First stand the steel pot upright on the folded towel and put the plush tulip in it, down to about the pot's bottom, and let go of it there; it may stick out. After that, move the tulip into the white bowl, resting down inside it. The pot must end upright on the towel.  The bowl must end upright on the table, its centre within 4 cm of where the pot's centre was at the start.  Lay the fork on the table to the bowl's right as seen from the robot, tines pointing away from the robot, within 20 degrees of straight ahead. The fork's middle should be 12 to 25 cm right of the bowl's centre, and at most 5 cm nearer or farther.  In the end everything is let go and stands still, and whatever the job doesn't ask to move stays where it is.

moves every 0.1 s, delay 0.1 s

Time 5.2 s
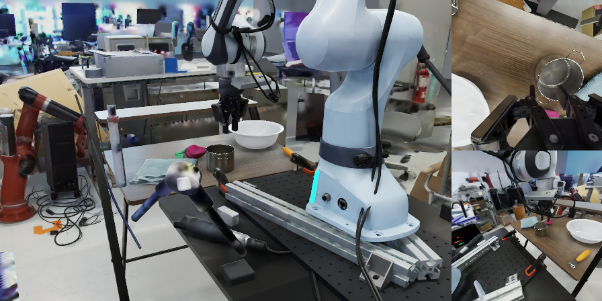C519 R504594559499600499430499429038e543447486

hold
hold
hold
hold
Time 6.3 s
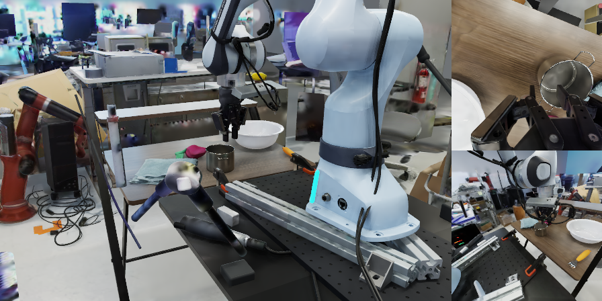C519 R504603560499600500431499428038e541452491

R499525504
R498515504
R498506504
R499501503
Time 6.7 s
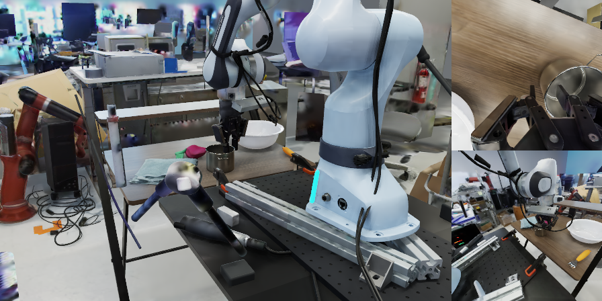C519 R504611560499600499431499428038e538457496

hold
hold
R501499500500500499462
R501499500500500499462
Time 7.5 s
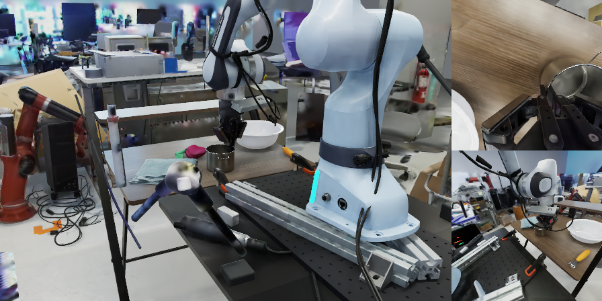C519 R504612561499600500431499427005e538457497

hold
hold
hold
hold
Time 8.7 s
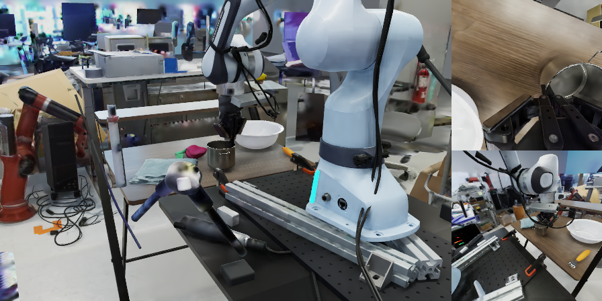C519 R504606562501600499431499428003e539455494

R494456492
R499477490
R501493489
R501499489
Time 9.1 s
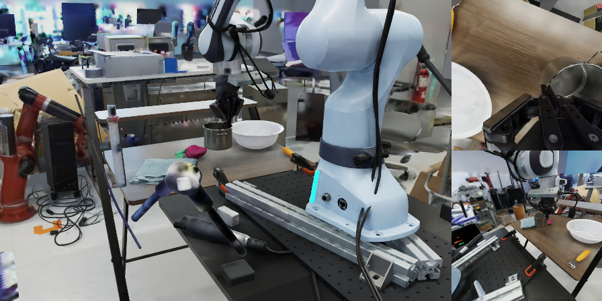C519 R502593563500600499431500428003e542449487

R500499490
R500497493
R499495497
R499494500
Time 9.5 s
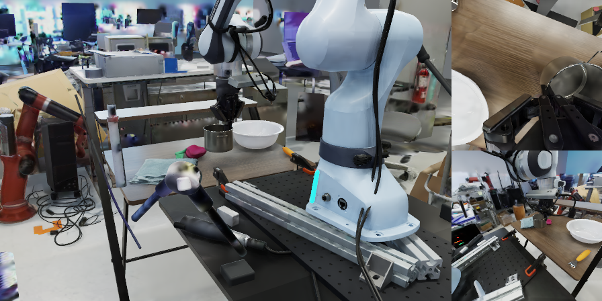C519 R502594560500600498430499428003e542448487

R500495501
R500498501
hold
R500502501
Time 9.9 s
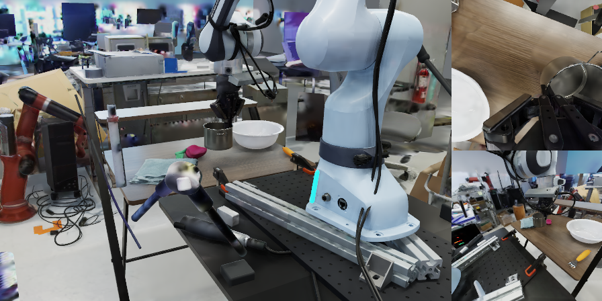C519 R502592560500600499430499428003e543447486

R499502501
R499502501
R499502501
R500502502
R500502502
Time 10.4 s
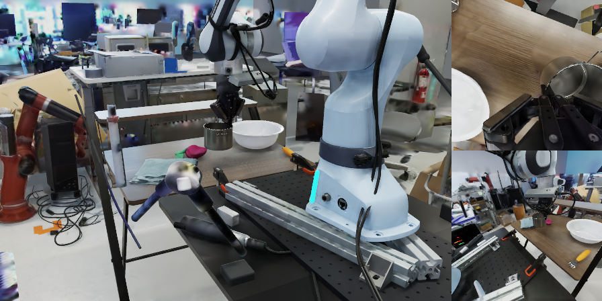C519 R502592560499600499430499428003e543447486

R500502502
R499502501
R499502501
R499502501
R485503498500497500497
R471503495500493500497
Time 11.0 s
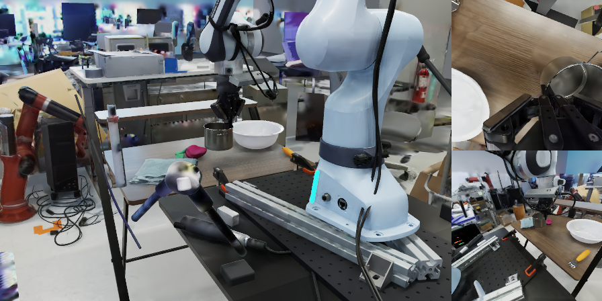C519 R502593560499600499431499428003e543447486

R458503492500490500497
R450504492501489499497
R449504492501488499497
R465504497501491498497
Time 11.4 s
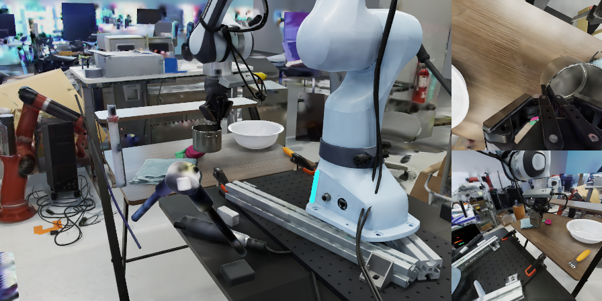C519 R491593556498600499437498422003e540448486

R467504498501491497497
R466504499501491497497
R460504497500490497497
R469503497500492497497
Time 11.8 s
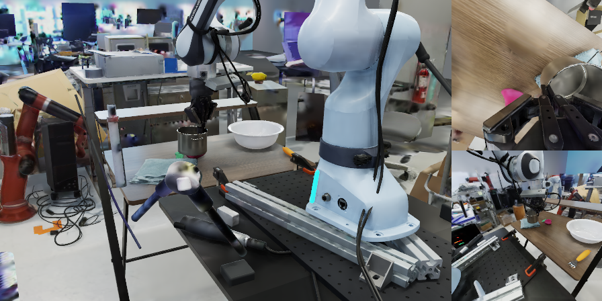C519 R479594554497600499445498417003e536451487

R467504496500491496497
R466504496500490496497
R460504495500489496497
R469503497500492496497
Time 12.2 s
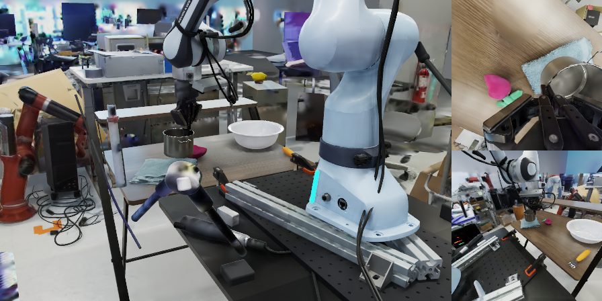C519 R468595551496600499452497412003e532453488

R471512498500492496497
R473522499500492496497
R481521501500494496497
R488523502500496496497
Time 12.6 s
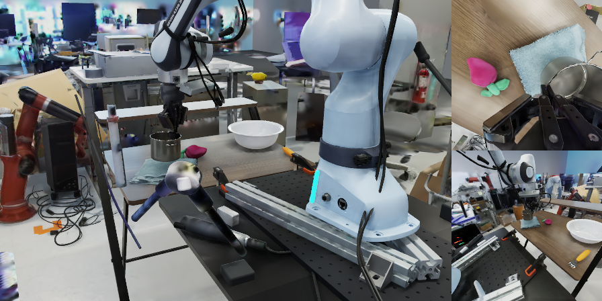C519 R458598549496600499459497409003e527457490

R495522504501497496497
R499516506502498496497
R500512507502499497497
R500507507502499497497
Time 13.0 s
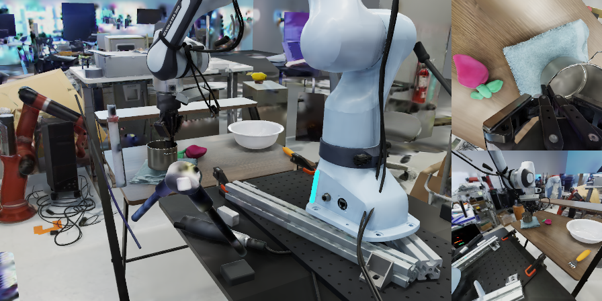C519 R456604548498600497461496408003e524461492

R500503507503499498497
R501501507503499498497
R501501507503499498497
R502501506502499497523
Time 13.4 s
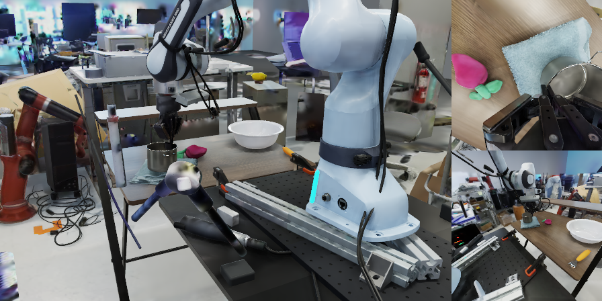C519 R456605548498600497461496408003e524462493

R502501506502499497523
R501501505502500497521
R501501503501501498512
hold
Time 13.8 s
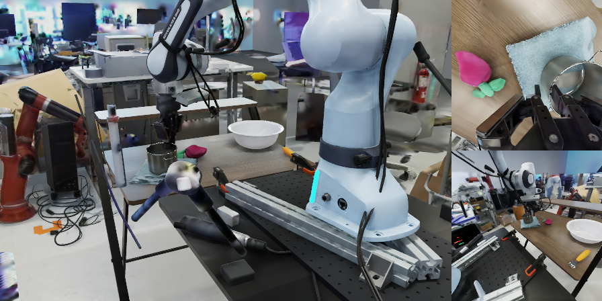C519 R456605550499600499462498407024e524462493

R501501499
R502501499
hold
hold
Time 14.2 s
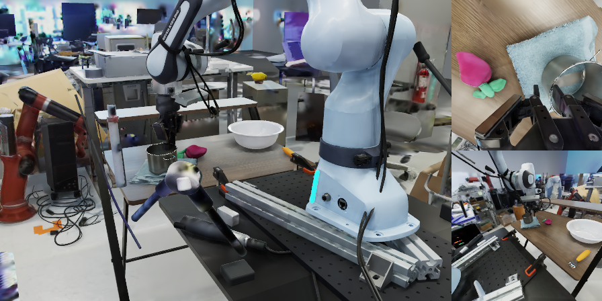C519 R456605550499600499462499408026e523463493

hold
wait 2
R500485499
R500471499
R501469512499495496505
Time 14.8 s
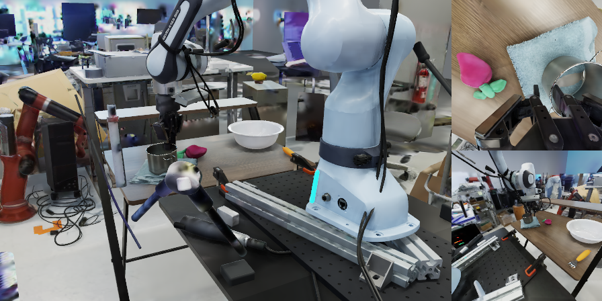C519 R456604550500600499461499408026e523462493

R502471523498490491505
R502485535497485488509
R501500543496482487505
R499510536496485490500
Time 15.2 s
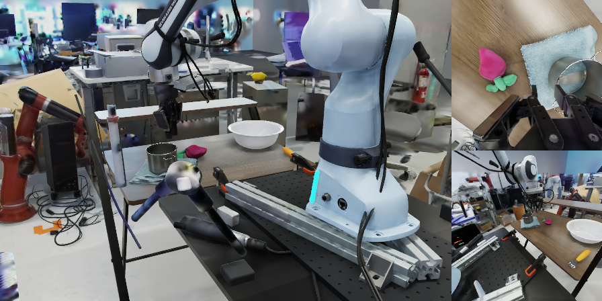C519 R458596556510600498469501405034e523462493

R497520537495485490505
R496522535495486491505
R495520534495486491505
R493515526496489494500
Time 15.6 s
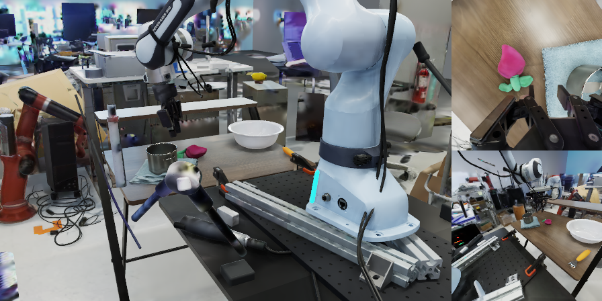C519 R460599566522598496481500402041e519471498

R492512523496490495505
R493510520496491496505
R494509519496492496500
R495508518497492497500
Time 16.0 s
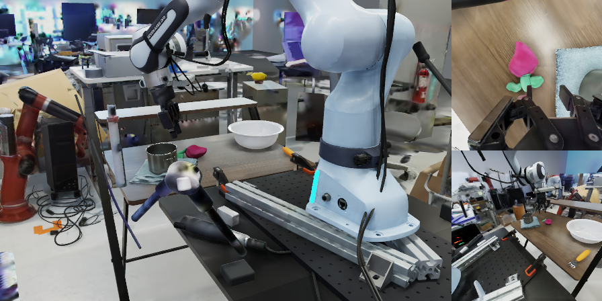C519 R460601572529596495488498401046e516481501

R495509516497493498500
R495508514497493498500
R495508513497494498500
R495508513497494498500
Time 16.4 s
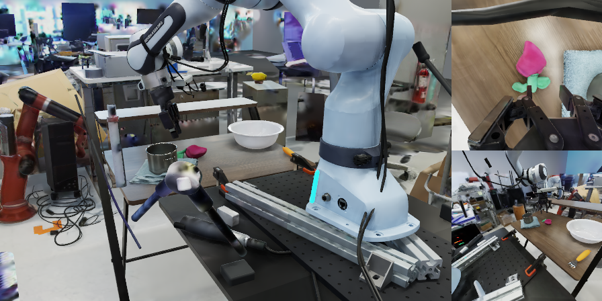C519 R460603577533594494493496400046e514488503

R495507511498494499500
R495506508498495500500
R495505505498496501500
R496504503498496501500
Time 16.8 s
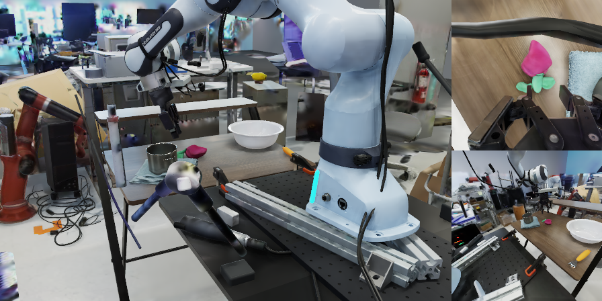C519 R459604579535594494495495400046e512492504

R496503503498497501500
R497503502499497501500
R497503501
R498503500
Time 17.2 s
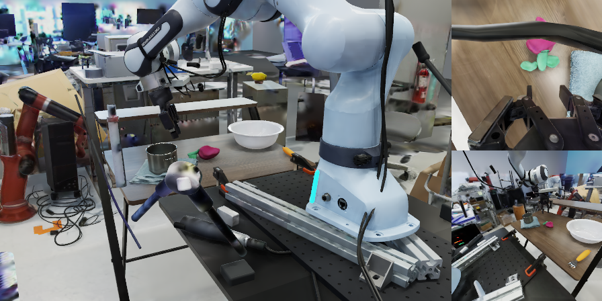C519 R459604579535594494497495400046e512493504

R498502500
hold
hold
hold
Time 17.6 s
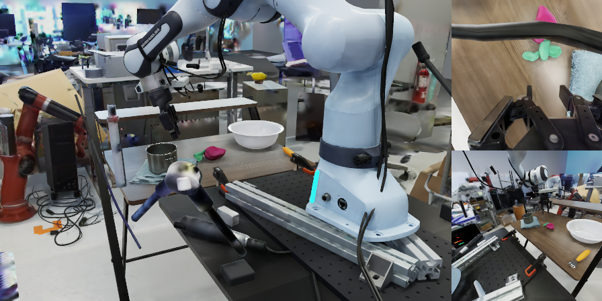C519 R459605580535594494498494400046e512494504

hold
R511504497499500497500
R523509494498499494500
R536514491498499490500
R545517488497498487500
R546516487498498487500
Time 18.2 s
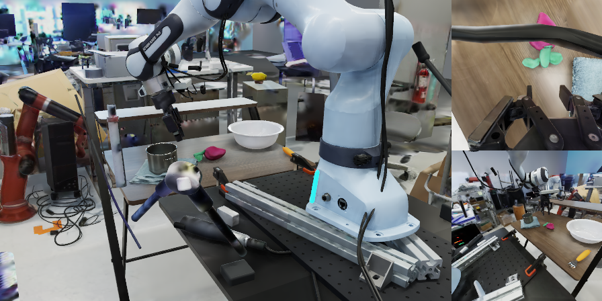C519 R464607579539592493498493400046e512495504

R543521488499498489500
R540526489499498491500
R530522491500499494500
R522520494501499497500
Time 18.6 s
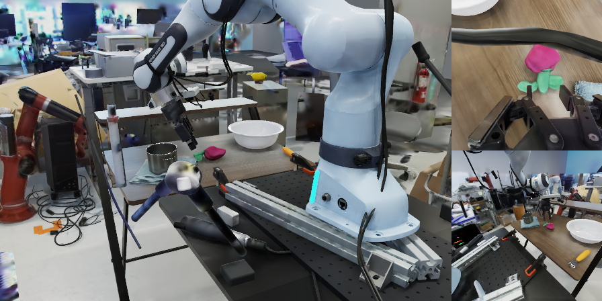C519 R475614577548587491499491400046e512495505

R516518496
R512513497
R510509497
R508505498
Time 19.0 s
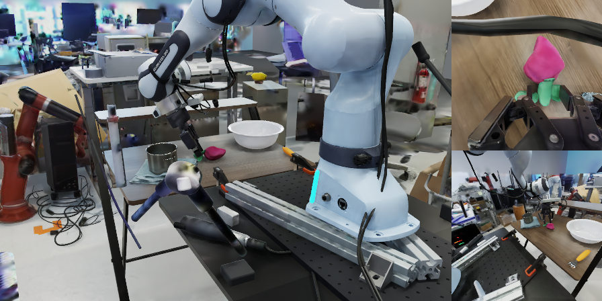C519 R479619576550586491499490400046e512497505

R506503498
R505502498
R505501498
R505501498
R505501498
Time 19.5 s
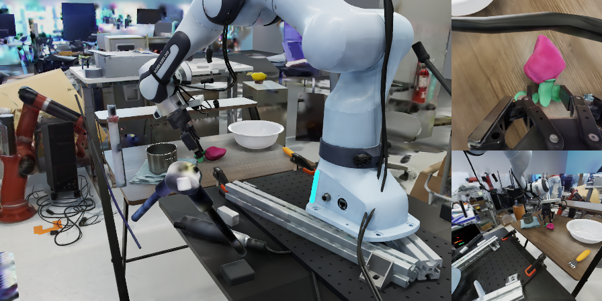C519 R480620576550586492500491400046e512497505

R505501497
R503499496
R501497496500501500460
R500496496499501500460
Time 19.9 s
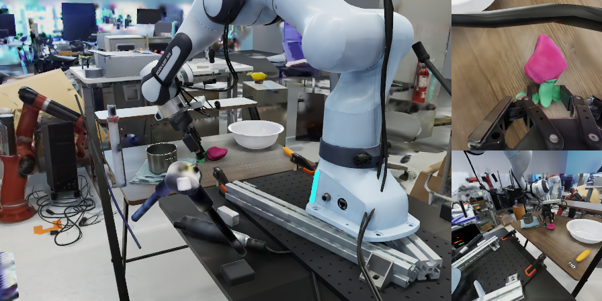C519 R481621576550586493500492400045e512496505

R499497497499500500460
R500499498499500500466
R501501498499500500475
R501501499500500500485
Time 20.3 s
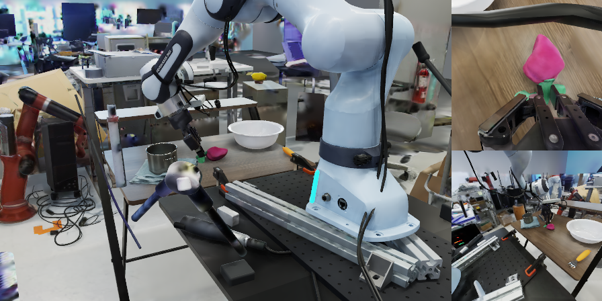C519 R481620575550586493499492400015e513495505

R500501500500500500485
R500501500500500500485
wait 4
R499486500497498504490
R499471500494497507490
R498451499490494513490
R497434498487492518490
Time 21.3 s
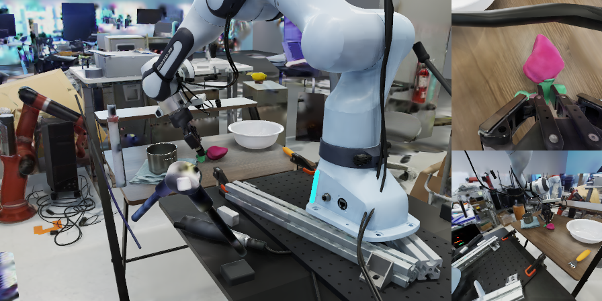C519 R481618575548587491501490401015e515492506

R494431491486490522490
R492434485485490523490
R488449476486489524490
R483463470486489524490
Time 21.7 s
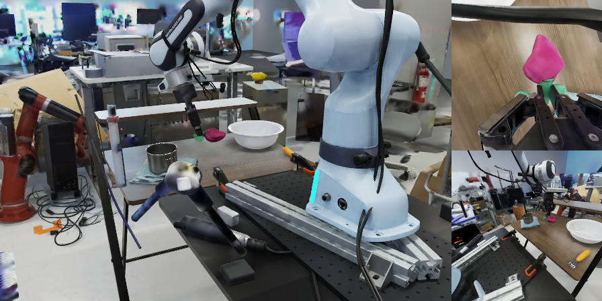C519 R478600575532593483512478403015e524479506

R479475466487488524490
R477481465488488525490
R476483466489488525490
R477483467490489526490
